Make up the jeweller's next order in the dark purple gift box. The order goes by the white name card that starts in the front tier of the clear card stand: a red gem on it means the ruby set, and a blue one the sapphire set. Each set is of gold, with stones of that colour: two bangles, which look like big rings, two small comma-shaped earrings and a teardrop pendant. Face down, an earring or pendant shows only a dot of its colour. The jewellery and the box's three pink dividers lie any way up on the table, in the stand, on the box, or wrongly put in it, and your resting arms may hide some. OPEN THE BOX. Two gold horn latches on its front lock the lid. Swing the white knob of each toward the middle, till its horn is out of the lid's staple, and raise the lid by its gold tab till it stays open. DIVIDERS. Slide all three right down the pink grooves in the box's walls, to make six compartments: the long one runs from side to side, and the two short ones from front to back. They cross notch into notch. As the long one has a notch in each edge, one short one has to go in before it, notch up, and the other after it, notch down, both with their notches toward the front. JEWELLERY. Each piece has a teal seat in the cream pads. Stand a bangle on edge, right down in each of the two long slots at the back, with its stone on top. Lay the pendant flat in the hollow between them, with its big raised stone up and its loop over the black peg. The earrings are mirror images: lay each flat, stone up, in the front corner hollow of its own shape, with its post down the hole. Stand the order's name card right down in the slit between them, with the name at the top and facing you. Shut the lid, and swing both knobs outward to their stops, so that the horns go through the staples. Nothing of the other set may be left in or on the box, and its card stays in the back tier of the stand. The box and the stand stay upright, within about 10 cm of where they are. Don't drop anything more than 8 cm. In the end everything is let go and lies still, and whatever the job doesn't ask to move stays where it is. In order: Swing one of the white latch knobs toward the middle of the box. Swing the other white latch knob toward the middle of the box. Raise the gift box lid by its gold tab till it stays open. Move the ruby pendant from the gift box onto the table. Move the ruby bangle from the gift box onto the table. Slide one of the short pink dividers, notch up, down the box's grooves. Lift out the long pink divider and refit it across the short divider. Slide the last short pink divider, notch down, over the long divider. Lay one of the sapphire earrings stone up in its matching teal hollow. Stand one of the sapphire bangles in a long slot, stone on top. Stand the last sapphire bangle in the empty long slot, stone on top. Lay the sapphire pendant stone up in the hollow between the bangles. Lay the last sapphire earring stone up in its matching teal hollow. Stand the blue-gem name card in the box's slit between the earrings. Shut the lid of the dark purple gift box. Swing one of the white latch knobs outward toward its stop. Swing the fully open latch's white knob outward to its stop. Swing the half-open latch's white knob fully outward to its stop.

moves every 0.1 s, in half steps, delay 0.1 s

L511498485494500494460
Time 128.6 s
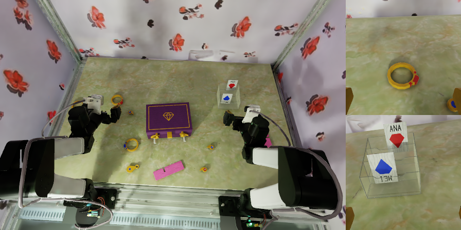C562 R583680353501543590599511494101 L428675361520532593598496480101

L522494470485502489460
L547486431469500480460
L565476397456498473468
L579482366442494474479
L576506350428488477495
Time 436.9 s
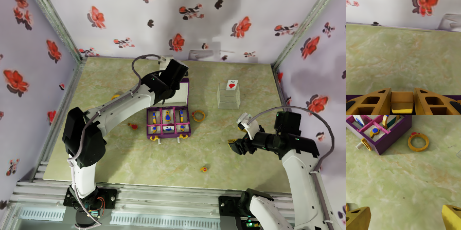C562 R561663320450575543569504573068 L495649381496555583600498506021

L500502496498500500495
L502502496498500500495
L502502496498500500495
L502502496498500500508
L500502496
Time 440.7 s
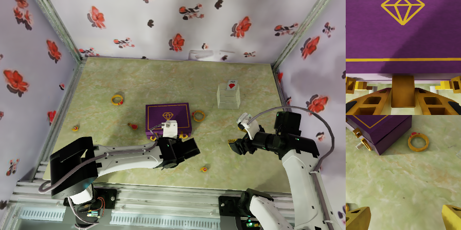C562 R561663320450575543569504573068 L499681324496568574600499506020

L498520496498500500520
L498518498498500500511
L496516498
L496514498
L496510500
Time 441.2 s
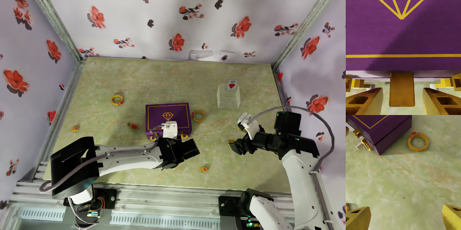C562 R561663320450575543569504573068 L499682324497569573600499505039

L499504492
L501500484
L501498464
L500498448
L487500451
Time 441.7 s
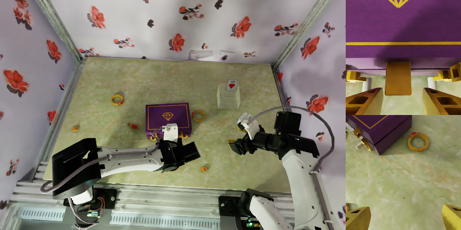C562 R561663320450575543569504573068 L501683321499569573600496504039

L467502464498496506500
L433504489493492509500
L414502504488492507500
L418492510488494503495
L441482510492496499495
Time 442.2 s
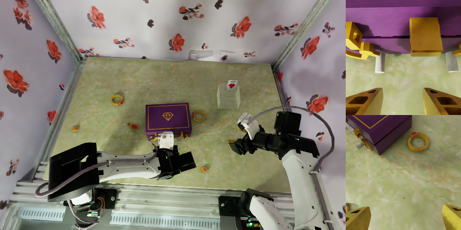C562 R561663320450575543569504573068 L493689315496572569600500506039

L474480504496502496495
L490482501498504498495
L494480502
L498478504
L498478504
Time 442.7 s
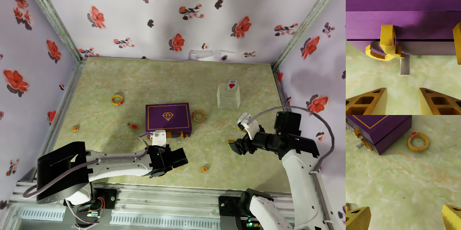C562 R561663320450575543569504573068 L488689315494574567600501508031

L496478506
L496480504
L496486502
L498496500
hold
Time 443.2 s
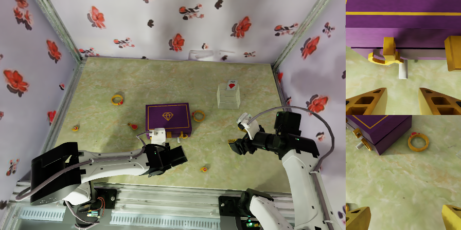C562 R561663320450575543569504573068 L488686316497574567600498507031

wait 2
L498508504
L497514510498500500500
L498528522496500500500
L498544530494500502500
L506544530
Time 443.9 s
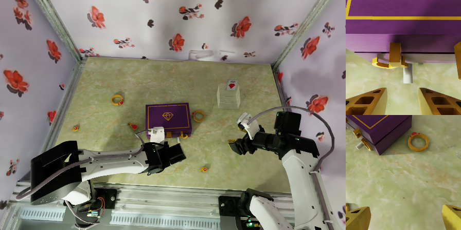C562 R561663320450575543569504573068 L486687318495575566600499508031

L510546521496504500500
L493536511
L476526504
L460516501
L450502500
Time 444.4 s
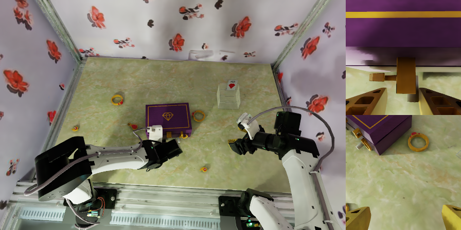C562 R561663320450575543569504573068 L483694321495576565600500507031

L456494501
L446494500502500506500
L450498500503498512500
L454502499501496516500
L456504501501494518500
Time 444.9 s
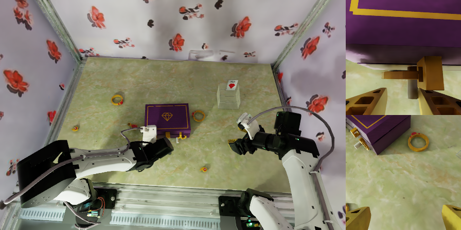C562 R561663320450575543569504573068 L481693321504577564600491504031

L458504501501494518500
L458504501501494518500
L458504501501494518500
L459494491501496518500
L463484481501496518500
L463464464501496518500
L468448448501496516500
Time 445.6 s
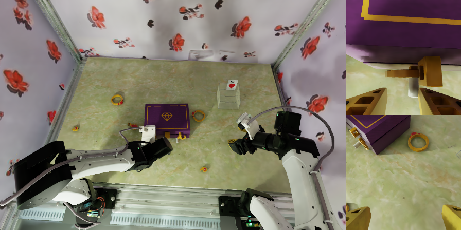C562 R561663320450575543569504573068 L478691321502576564600494505031

L497452454501498508500
L526454468
L572466491504496494500
L608478498503496492500
L651492505504496494500
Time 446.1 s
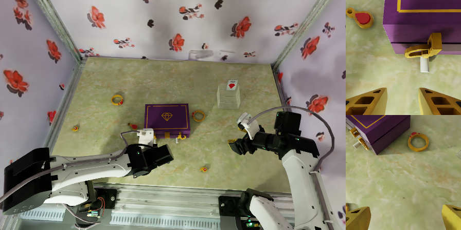C562 R561663320450575543569504573068 L478684314495576564600502505031

L669500504502498494500
L657502503502496494500
L634502499502496494500
L584516504
L549532509
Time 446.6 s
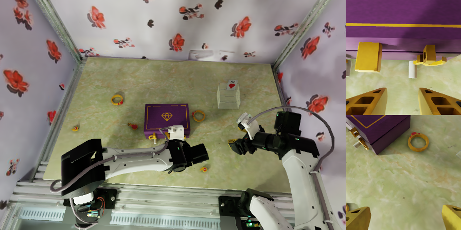C562 R561663320450575543569504573068 L506682317497576565600500505031

L522552525
L519562539
L521560541
L526554530502500494500
L551540512501504492500
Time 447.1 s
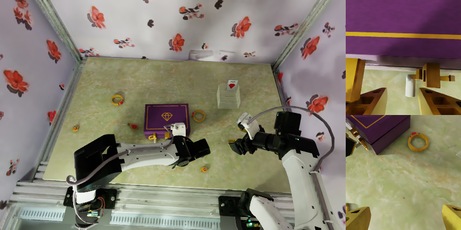C562 R561663320450575543569504573068 L506689322492576564600504508031

L571530507501504490500
L590520504501504490500
L606510501503504488500
L596506497503504488500
L596506499505502482500
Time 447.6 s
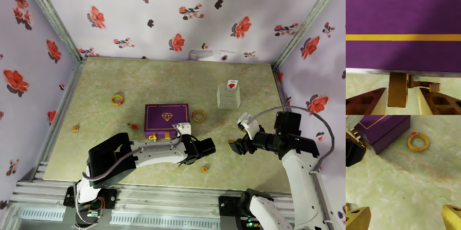C562 R561663320450575543569504573068 L510693324488577563599510507031

L594504499506502474500
L580500498506502474500
L564502496504500478500
L560504496505500480500
L560504496505500480500
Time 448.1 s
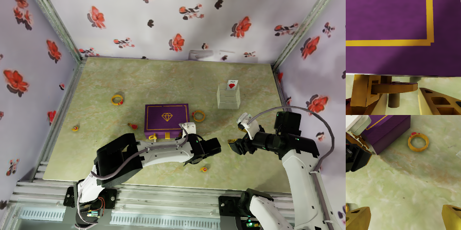C562 R561663320450575543569504573068 L515693324489577563599509506030

L558506496505502480500
L549504491503502482500
L547498487503502482500
L548482475501500480500
L549468462501502480500
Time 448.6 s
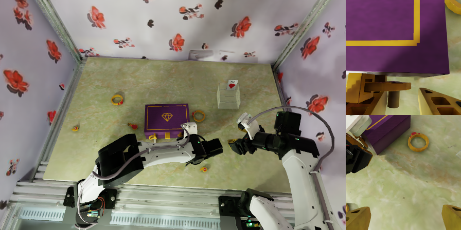C562 R561663320450575543569504573068 L516692324489576564599509507031

L539454453501502482500
L528446446499504482500
L500434440499502482500
L468420440497500482500
L434418444495498488500
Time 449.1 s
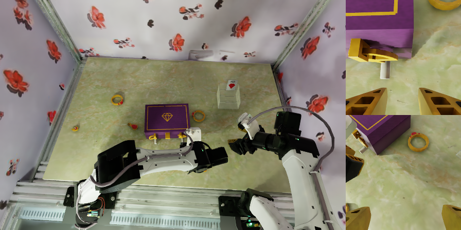C562 R561663320450575543569504573068 L520686317495574567600503505031

L420426443494498496500
L433452453494498500500
L443472460494498504500
L458490473494498506500
L467496482494498506500
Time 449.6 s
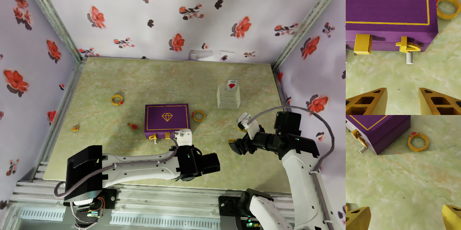C562 R561663320450575543569504573068 L511674310498574567600497506031

L475496486494500504500
L477496488494500502500
L479496487
L479494487
L485494489
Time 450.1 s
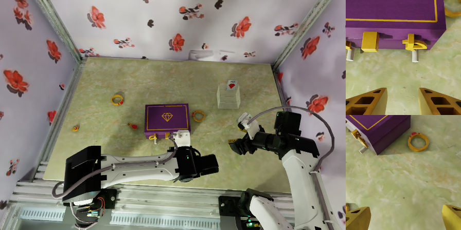C562 R561663320450575543569504573068 L509674309497575566600499506031

L491498491
L493504492
L498506496
hold
hold
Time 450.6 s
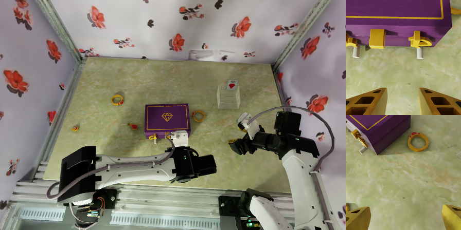C562 R561663320450575543569504573068 L507673308497576565600499506031

hold
hold
L490504507
L481508511
L459522521502500500500
L450528528504502496500
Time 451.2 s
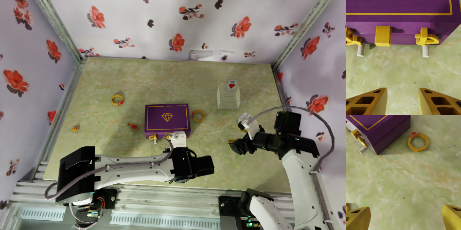C562 R561663320450575543569504573068 L504675307495576564600502506031

L441538538505502492500
L441540542507504487500
L451538544507506485500
L459534543507508485500
L483522537507508485500
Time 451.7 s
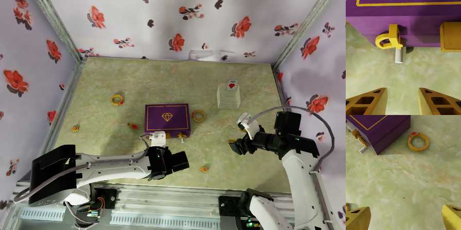C562 R561663320450575543569504573068 L485684311491576564600505507031

L498514530507508485500
L518502525507508485500
L521498521507506487500
L523494516505504490500
L519496515505502490500
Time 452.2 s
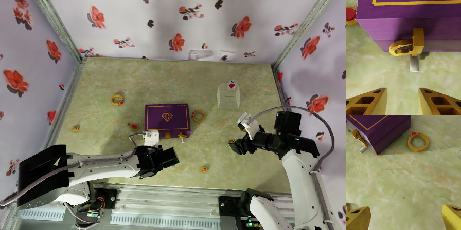C562 R561663320450575543569504573068 L481687314495576565600503504031

L517496513503502492500
L515496513503502492500
L513496511504500494500
L511498507
L506498504
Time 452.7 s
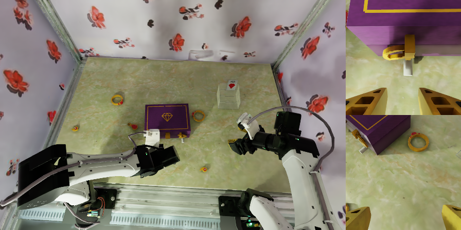C562 R561663320450575543569504573068 L482687315498575566600500504031

hold
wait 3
L500504504
L501508508
L501520518
L502530524
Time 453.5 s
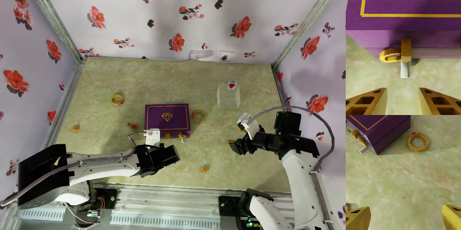C562 R561663320450575543569504573068 L483687316499574567600498504031

L502544528
L502552526
L503546518
L505534512
L504524504
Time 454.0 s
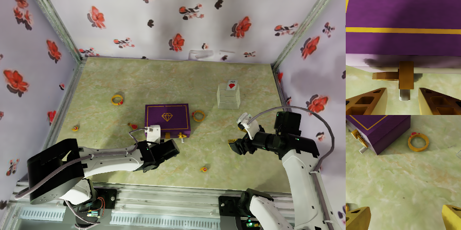C562 R561663320450575543569504573068 L483692322498574567600498505031

L502520500
L486524495
L470526494496502506500
L453522493496502506500
L452510495
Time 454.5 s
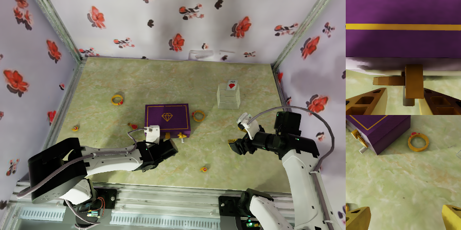C562 R561663320450575543569504573068 L481694322498574567600499504031

L460498497
L464498497
L472500498
L472502498501498508500
L472502498501496510500
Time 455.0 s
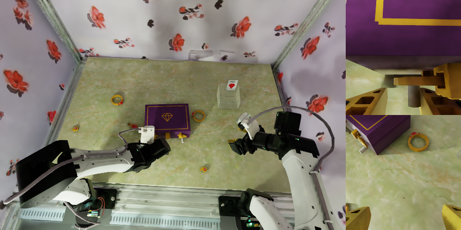C562 R561663320450575543569504573068 L478694322503574567600494502031

L472502498501496510500
L472502498501496510500
L472502498501496510500
L473496490501498510500
L475490484501498510500
L478476473501498510500
L479468461499498512500
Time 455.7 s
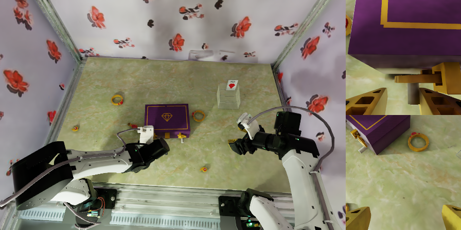C562 R561663320450575543569504573068 L477693322504574567600493502031

L489462455499498512500
L501460454499496512500
L541448457
L569436457
L579436456
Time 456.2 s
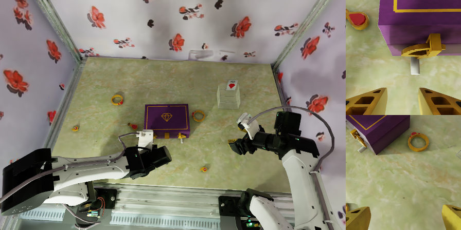C562 R561663320450575543569504573068 L478685314500574567600499501031

L573448453
L549468460496494506500
L532480470496494506500
L515494481498494506500
L511502487498496506500
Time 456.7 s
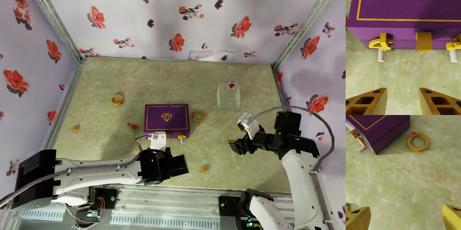C562 R561663320450575543569504573068 L489674308501574568600497503031

L513504489
L517502491
L519502491
L520502493
L516502493
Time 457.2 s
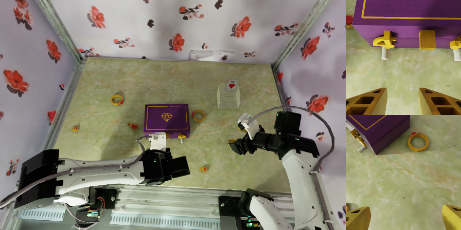C562 R561663320450575543569504573068 L489674307498574567600499504031

L510502497
L506500498
hold
hold
hold
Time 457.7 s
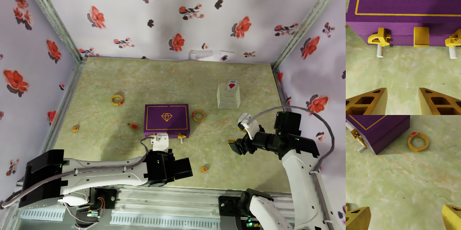C562 R561663320450575543569504573068 L491675306498574567600499504031

hold
hold
hold
hold
hold
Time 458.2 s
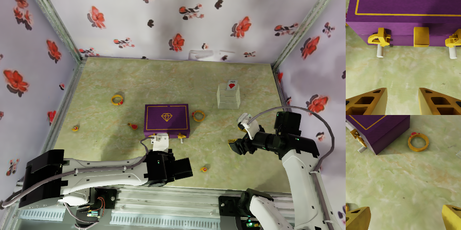C562 R561663320450575543569504573068 L491675306498574567600499504031

hold
hold
hold
hold
hold
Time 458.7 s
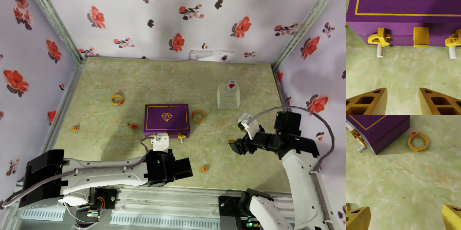C562 R561663320450575543569504573068 L491675306498574567600499504031

done
